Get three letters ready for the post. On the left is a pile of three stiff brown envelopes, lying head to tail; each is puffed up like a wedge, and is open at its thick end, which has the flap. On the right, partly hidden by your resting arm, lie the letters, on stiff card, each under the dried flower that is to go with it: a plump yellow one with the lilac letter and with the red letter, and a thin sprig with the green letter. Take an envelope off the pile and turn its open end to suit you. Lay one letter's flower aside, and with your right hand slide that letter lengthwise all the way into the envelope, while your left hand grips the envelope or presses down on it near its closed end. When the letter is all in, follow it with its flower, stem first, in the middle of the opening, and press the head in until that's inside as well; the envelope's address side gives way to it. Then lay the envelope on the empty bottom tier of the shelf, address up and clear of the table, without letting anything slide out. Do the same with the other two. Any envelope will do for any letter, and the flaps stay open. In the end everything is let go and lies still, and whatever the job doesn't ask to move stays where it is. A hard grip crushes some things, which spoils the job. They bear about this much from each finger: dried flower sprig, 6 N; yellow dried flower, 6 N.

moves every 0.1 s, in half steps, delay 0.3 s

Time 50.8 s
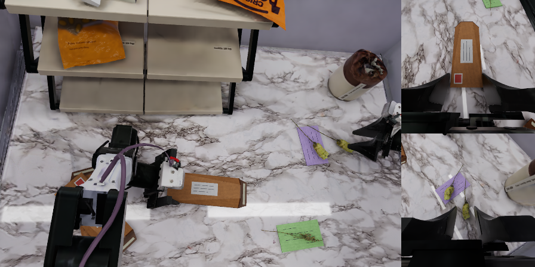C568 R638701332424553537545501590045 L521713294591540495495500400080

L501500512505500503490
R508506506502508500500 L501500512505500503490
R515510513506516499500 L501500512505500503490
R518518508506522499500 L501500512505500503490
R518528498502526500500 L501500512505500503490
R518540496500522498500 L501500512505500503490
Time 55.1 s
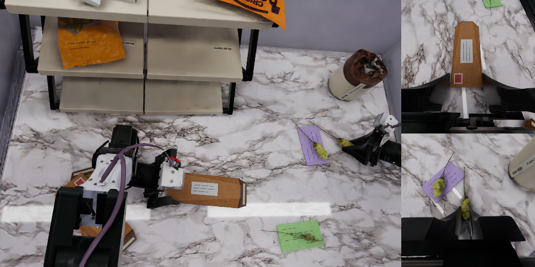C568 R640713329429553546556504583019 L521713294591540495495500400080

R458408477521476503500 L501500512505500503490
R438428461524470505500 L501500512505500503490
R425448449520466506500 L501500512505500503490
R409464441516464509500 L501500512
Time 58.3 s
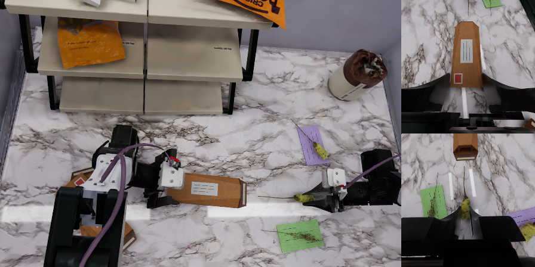C568 R600711288417556501502502600019 L521713294591540495495500400080

R481492508507498511500 L501500512505500503490
R481492508507498511500 L501500512
R483492506507498511500 L501500512505500503490
R485492505505498511500 L501500512505500503490
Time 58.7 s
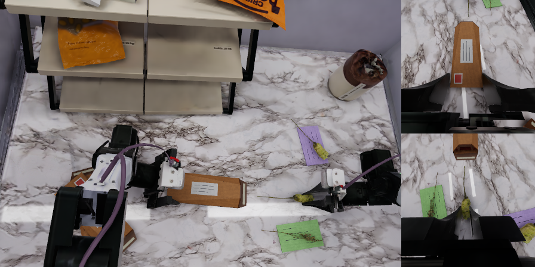C568 R600711289417556501502502600019 L521713294591540495495500400080

R488492503502500510500 L501500512505500503490
R492492502500500508500 L501500512
R494492501 L501500512505500503490
R498496498 L501500512505500503490
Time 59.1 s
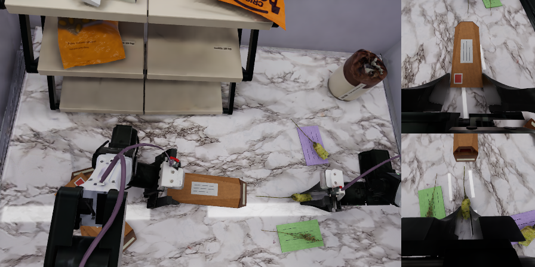C568 R599711289416554501501499600019 L521713294591540495495500400080

L501500512505500503490
L501500512505500503490
L501500512505500503490
L501500512
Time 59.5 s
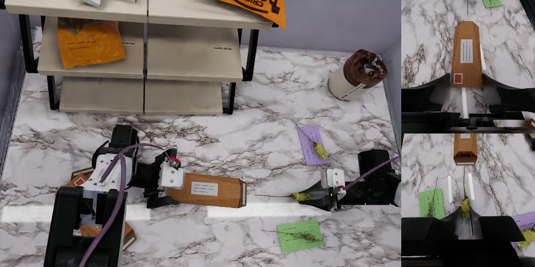C568 R598710289414551501501499600019 L521713294591540495495500400080

R495504505501502494500 L501500512505500503490
R490506509500506492500 L501500512505500503490
R483508506501506487500 L501500512505500503490
R483510506501508485500 L501500512505500503490
R486506509504508483500 L501500512
R487500515508510482500 L501500512505500503490
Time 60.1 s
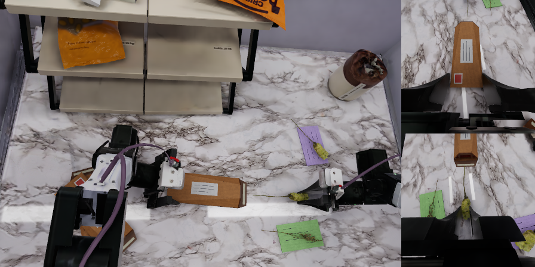C568 R595711288415552500501502600019 L521713294591540495495500400080

R488498517509508484500 L501500512
R486498518509508486500 L501500512
R486498520510506490500 L501500512505500503490
R486498518510506490500 L501500512
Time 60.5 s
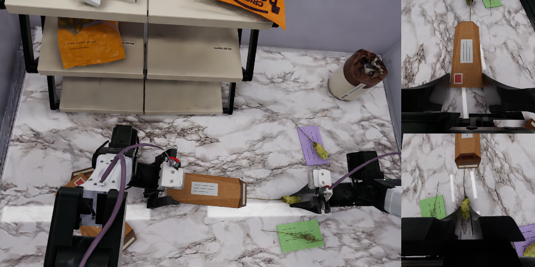C568 R591712287417555500502504600019 L521713294591540495495500400080

R484494520511506493500 L501500512505500503490
R481492523511506493500 L501500512505500503490
R475490524512508497500 L501500512505500503490
R471490525512506499500 L501500512505500503490
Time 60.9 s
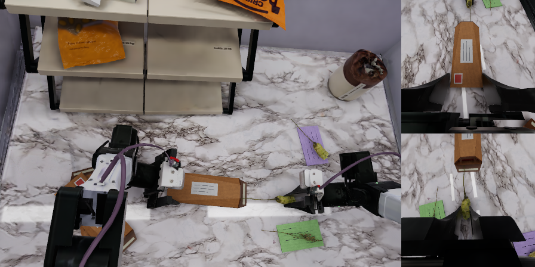C568 R587713287417556500502504600019 L521713294591540495495500400080

R467490526511508502500 L501500512505500503490
R463490529511510502500 L501500512505500503490
R455494529510510500500 L501500512505500503490
R449498528510508498500 L501500512505500503490
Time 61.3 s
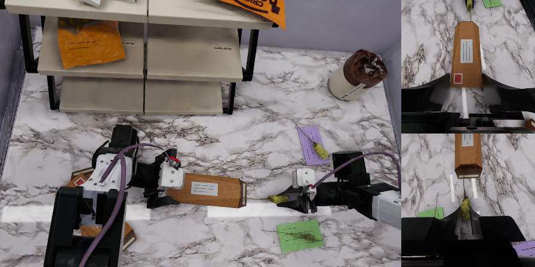C568 R582712288416555500502504600019 L521713294591540495495500400080

R445502529509508496500 L501500512505500503490
R449504530509510496500 L501500512
R466500532509510496500 L501500512505500503490
R471496535512510497500 L501500512505500503490
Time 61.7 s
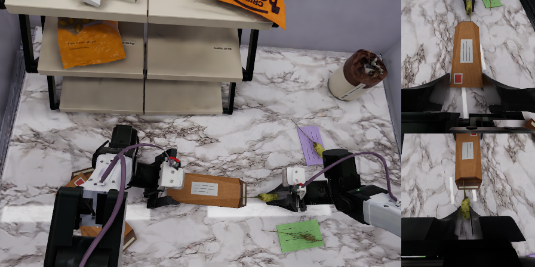C568 R573712288415553499501503600019 L521713294591540495495500400080

R475494534512510497500 L501500512
R473494533512510497500 L501500512505500503490
R478494532511510495500 L501500512505500503490
R482496531511508495500 L501500512505500503490
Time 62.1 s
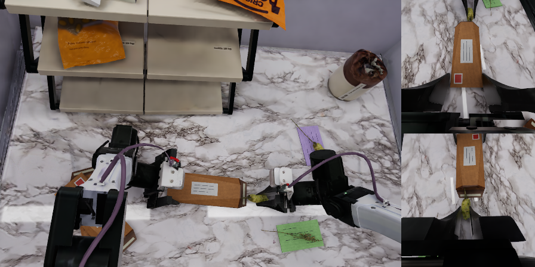C568 R568713288415553499502504600019 L521713294591540495495500400080

R484498528509508496500 L501500512
R481498527509506496500 L501500512505500503490
R481498525509506496500 L501500512505500503490
R483500524509506496500 L501500512505500503490
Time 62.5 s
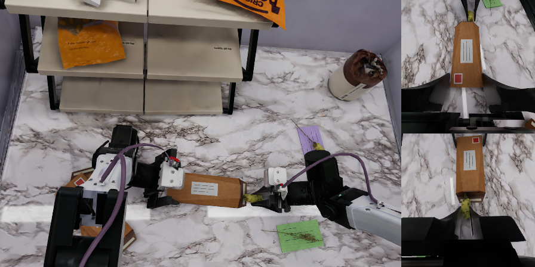C568 R564713288415553500502504600019 L521713294591540495495500400080

R487500523509506496500 L501500512505500503490
R493500524509506496500 L501500512505500503490
R495498524509506496500 L501500512
R497498523509506496500 L501500512
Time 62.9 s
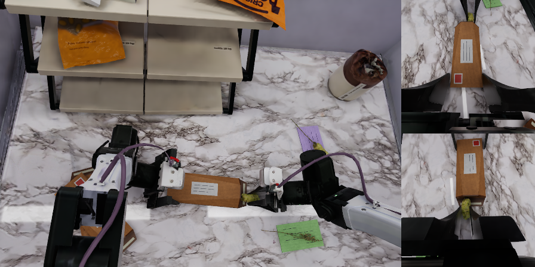C568 R562713288415553500502503600019 L521713294591540495495500400080

R497500523509506496500 L501500512
R497500523509506496500 L501500512505500503490
R499500523507506496500 L501500512
R501498520507506496500 L501500512
R504498516506506499500 L501500512505500503490
R503498512 L501500512
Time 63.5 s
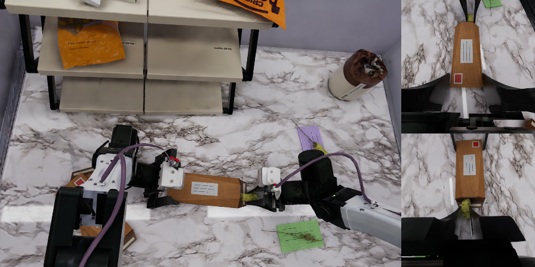C568 R562713289416554501502501600019 L521713294591540495495500400080

R503498505 L501500512505500503490
L501500512
L501500512505500503490
L501500512
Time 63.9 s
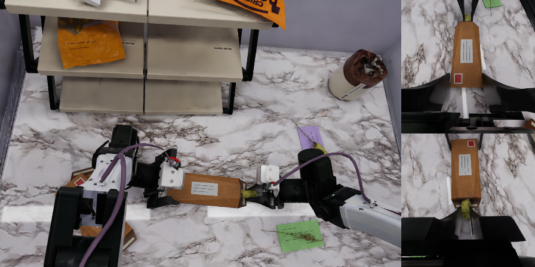C568 R562713291417555504505499600019 L521713294591540495495500400080

L501500512505500503490
R501500496 L501500512505500503490
R501500496 L501500512
R501500496 L501500512
R501500496 L501500512
R501500496 L501500512
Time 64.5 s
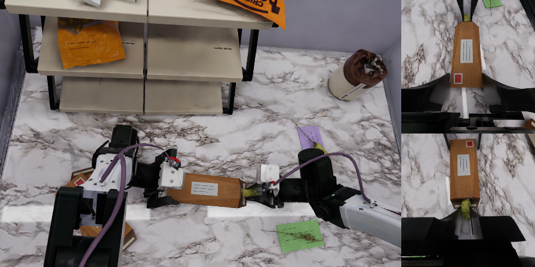C568 R562713291417555505505498600019 L521713294591540495495500400080

R501500494 L501500512505500503490
R499500494 L501500512
R499500494 L501500512505500503490
R501500496 L501500512505500503490
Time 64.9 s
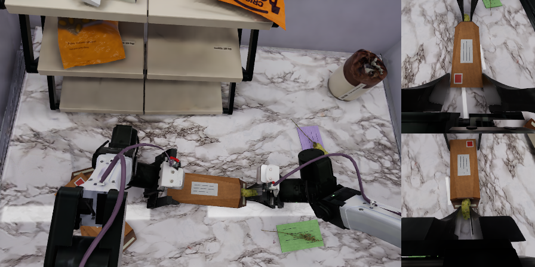C568 R562713291416555505505498600019 L521713294591540495495500400080

L501500512
R501500496498498498526 L501500512505500503490
R499500496498498498526 L501500512505500503490
R500500498498500498519 L501500512
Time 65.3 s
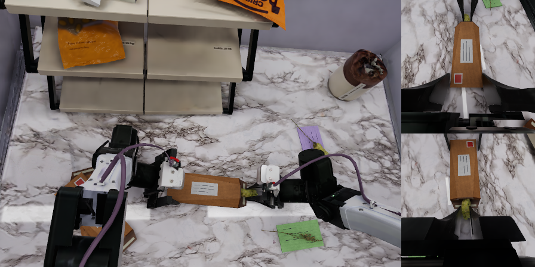C568 R562713291416554505505498600019 L521713294591540495495500400080

L501500512505500503490
L501500512
L501500512505500503490
L501500512
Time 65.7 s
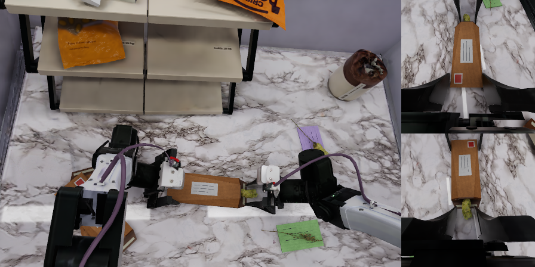C568 R562713291416554504504499600044 L521713294591540495495500400080

R516490496500496508500 L501500512
R528478489502490518500 L501500512505500503490
R542470488504488526500 L501500512
R549466491507488529500 L501500512
R533464492510488526500 L501500512
R522470497514490524490 L501500512505500503490
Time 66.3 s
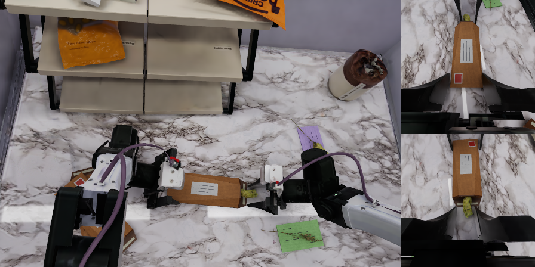C568 R566713290414551502504503600044 L521713294591540495495500400080

R516480498513492520490 L501500512
R515488501514494517492 L501500512
R512488508516496515500 L501500512505500503490
R504494509515496513492 L501500512505500503490
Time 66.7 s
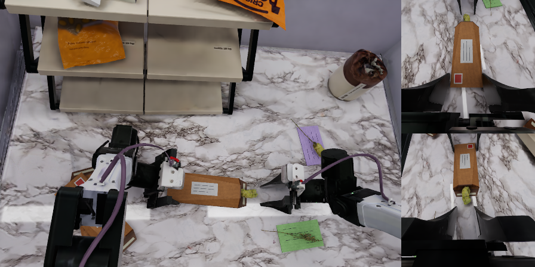C568 R572711289410543501503504600035 L521713294591540495495500400080

R495502503512496509492 L501500512
R490510500510494508494 L501500512
R491518498505496505500 L501500512
R493516497505496505500 L501500512505500503490
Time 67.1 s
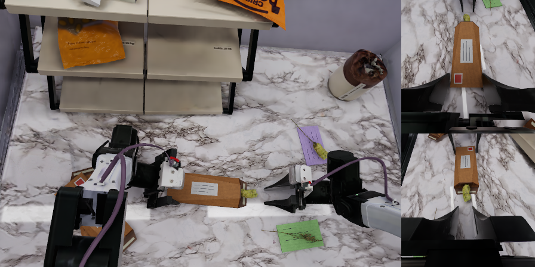C568 R574710290408539503504501600028 L521713294591540495495500400080

R494510499505496505500 L501500512505500503490
R494504499505496505500 L501500512
R494502499505496505500 L501500512
R494502499505496505500 L501500512505500503490
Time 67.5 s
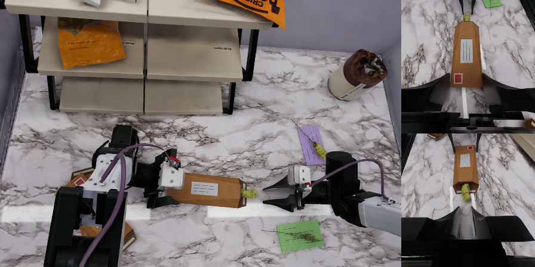C568 R574712290408539503504501600027 L521713294591540495495500400080

R494500499505496505500 L501500512
R496502499505496503500 L501500512
R495500497 L501500512505500503490
L501500512
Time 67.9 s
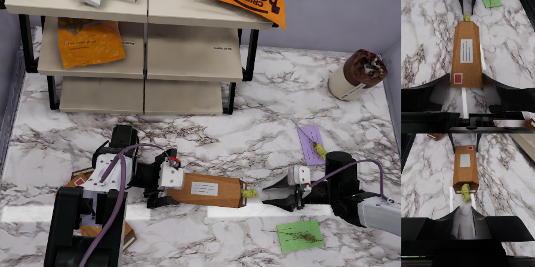C568 R573712290408538503503501600027 L521713294591540495495500400080

L501500512
L501500512
L501500512
R500502500502500500480 L501500512
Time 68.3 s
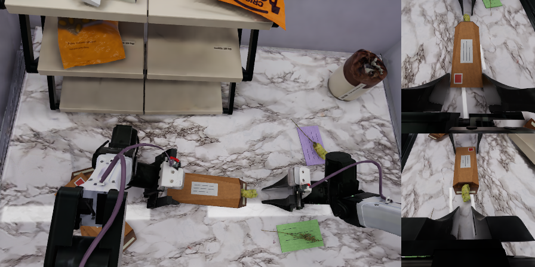C568 R573712290407537502502499600027 L521713294591540495495500400080

R500502502502500500480 L501500512
R489498507502500502487 L501500512505500503490
R476496514503502503500 L501500512
R466494512501502506500 L501500512
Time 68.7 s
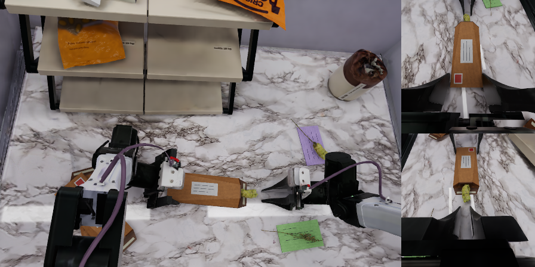C568 R573712290407537502502498600006 L521713294591540495495500400080

R462494513499504506500 L501500512505500503490
R462494515497506507500 L501500512
R465496516497506505500 L501500512505500503490
R465496516499508504500 L501500512505500503490
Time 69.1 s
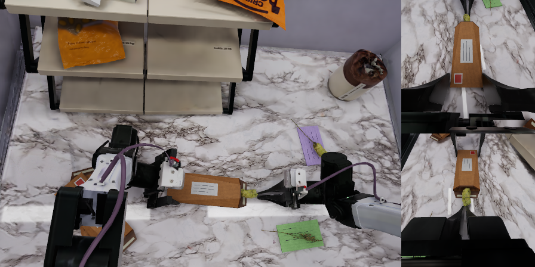C568 R569712290406535501499496600005 L521713294591540495495500400080

R465496516499508504500 L501500512505500503490
R463496519499510504500 L501500512
R466496520499510504500 L501500512
R468496522501510504500 L501500512
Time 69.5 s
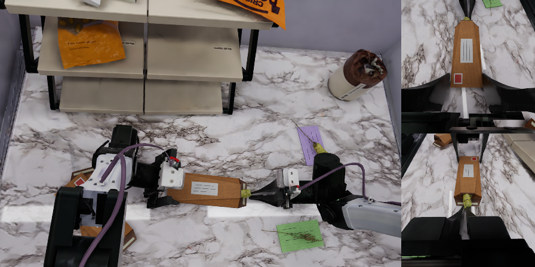C568 R563712290405531499498497600005 L521713294591540495495500400080

R470496521501510504500 L501500512
R479498523500512502500 L501500512
R479498523498512502500 L501500512
R481498523498512502500 L501500512
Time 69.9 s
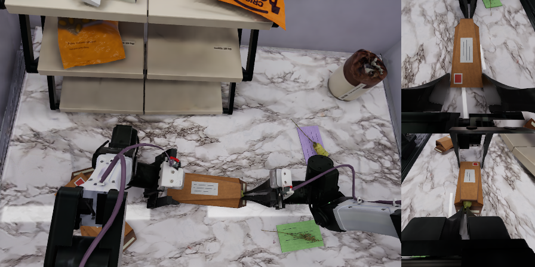C568 R558711289404528498497497600005 L521713294591540495495500400080

R479498523498512502500 L501500512
R478500521498510502500 L501500512505500503490
R478502521498510502500 L501500512
R478502519498510500500 L501500512
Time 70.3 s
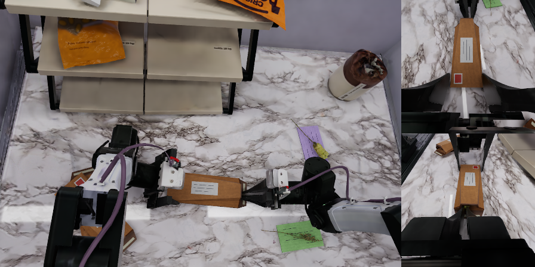C568 R556711289403525498498497600005 L521713294591540495495500400080

R480502519498508500500 L501500512505500503490
R484502518498508498500 L501500512
R486502518498508498500 L501500512
R488502517497508497500 L501500512505500503490
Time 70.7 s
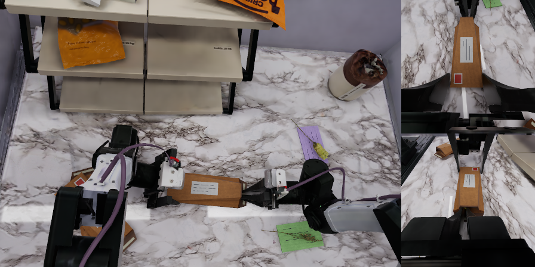C568 R554711290403523499498497600005 L521713294591540495495500400080

R489502517497508497500 L501500512
R489502517497508497500 L501500512
R491502514497508497500 L501500512
R497504513498506498500 L501500512505500503490
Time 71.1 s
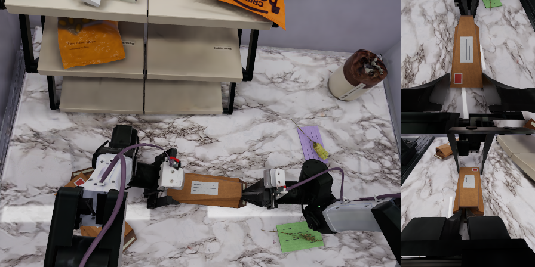C568 R553711290403523499499497600005 L521713294591540495495500400080

R500502510 L501500512
R500502508 L501500512
R500500508 L501500512505500503490
R500500508 L501500512
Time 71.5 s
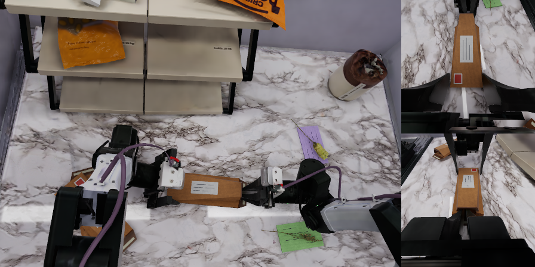C568 R552712290403523500500499600005 L521713294591540495495500400080

R523504501500502492500 L501500512
R544510494498500484500 L501500512
R569506488497500476505 L501500512
R589500484494500473505 L501500512
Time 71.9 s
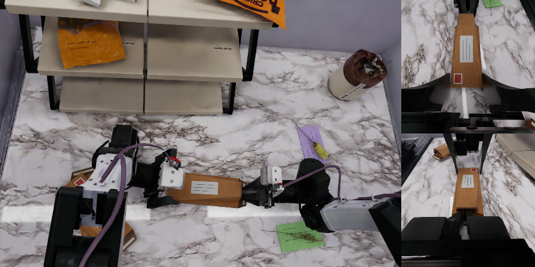C568 R552712291403523500500499600005 L521713294591540495495500400080

R598488482492502473516 L501500512
R598474478492500475513 L501500512505500503490
R590462473495496477524 L501500512
R584452475497494478516 L501500512
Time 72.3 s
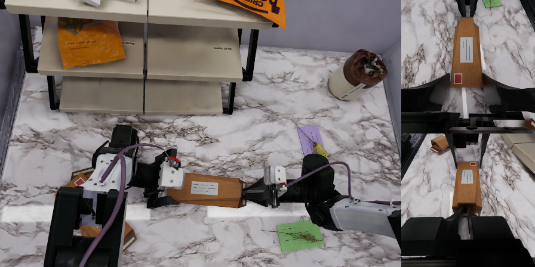C568 R560711291406534501501500600013 L521713294591540495495500400080

R573444487503496485523 L501500512
R564442494506498488513 L501500512
R545460492503498495509 L501500512
R530474489 L501500512
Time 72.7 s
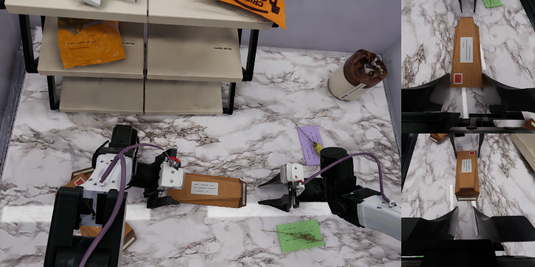C568 R572704291411545501501500600043 L521713294591540495495500400080

R518484488 L501500512
R514486491 L501500512
R512482497 L501500512
R510480500505500505500 L501500512
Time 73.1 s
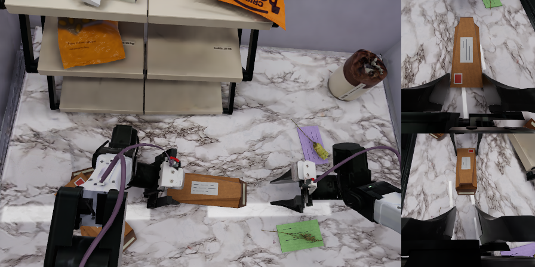C568 R575702290412548500501501600048 L521713294591540495495500400080

R508480500505500505500 L501500512
R503482497503500505500 L501500512
R499490494 L501500512
R498498492 L501500512
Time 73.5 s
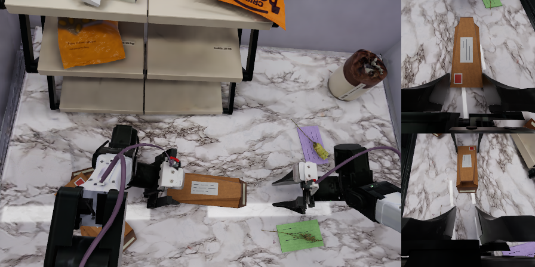C568 R577701290413548502502499600048 L521713294591540495495500400080

R498504490 L501500512
R498504492 L501500512
R499506494 L501500512
R499506496 L501500512
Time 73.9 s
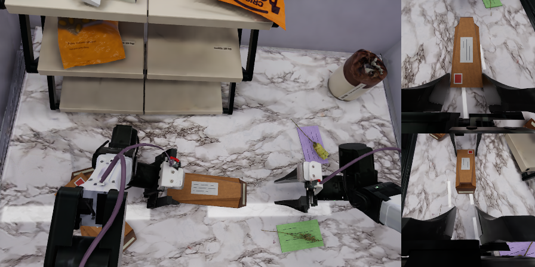C568 R577699290412547502501497600048 L521713294591540495495500400080

R500504498 L501500512
L501500512
L501500512
L501500512
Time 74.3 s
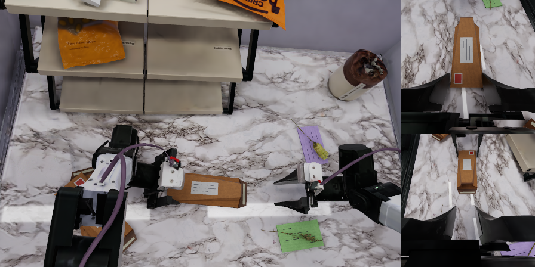C568 R577700289411546501501498600048 L521713294591540495495500400080

R513504487 L501476506500500500490
R526506470499500496500 L502454498497500495490
R551504443497502495500 L503416503496498491490
R567496423498502492500 L502382510497496486490
R582492408500504492500 L494366536506484480490
R587494394498502492500 L489364558513474475490
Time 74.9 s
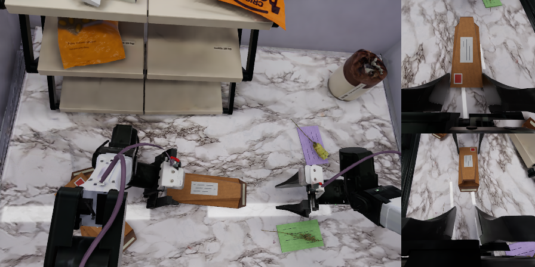C568 R582701285412548502503501600048 L520711293591542493494496400080

R583498397496502493500 L478390558512462473490
R576500403497502495500 L471412554509458469490
R558500423495502497500 L473430543507458468490
R544500439496502499500 L474432547511460467490
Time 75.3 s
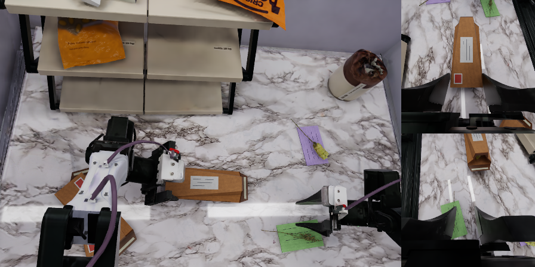C568 R594699275414550509510499600048 L517700297591542503503499400080

R519498457 L475426553517460467490
R505498468496494501500 L474420555522462470490
R496498474496492501500 L468418559525460474490
R496498480496494501500 L460420560526456478490
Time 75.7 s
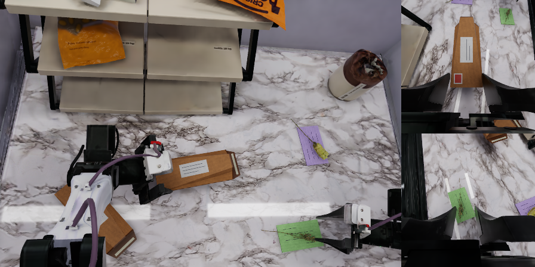C568 R603699268416552514515498599048 L511699300589538525528496404080

R495498485496496501500 L450430561525450482490
R495498487 L442436562523448484490
R497498488 L435440566524446488490
R498498492 L431444567523444493490
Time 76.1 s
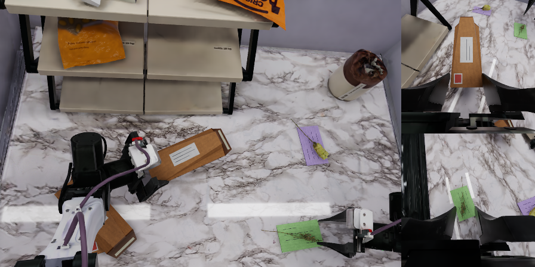C568 R603699267416552512513498599048 L504697305583531547550495414080

R499498494 L427448566522444497490
L427454566520442499490
L422458565518442500490
L420462563518442500490
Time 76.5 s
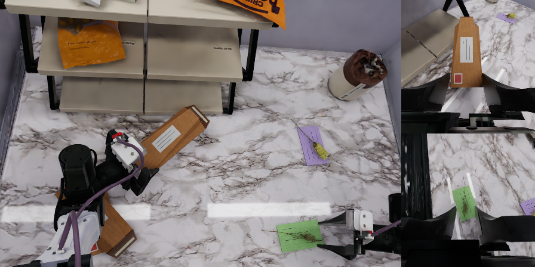C568 R603699265415552511512500599048 L494697311566530569573495432080

L418466564516440500490
L418472562515440501490
L417478560514440499490
L418474562514440499490
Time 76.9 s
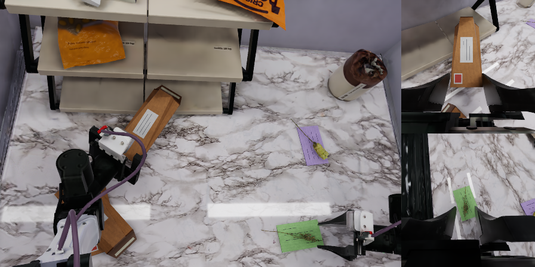C568 R603699265415552511512500599048 L483697318542531585590498456080

L420468565516442500490
L426458572519446502490
L445446574525458501490
L460442569525468501490
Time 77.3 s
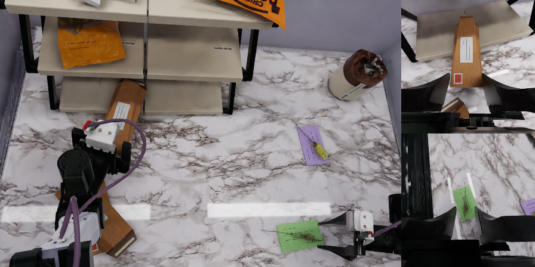C568 R603699265415552511512500599048 L471703321513538592599499486080

L477440554526482498490
L490438547526492498490
L500438543526500496490
L503438542526504496490
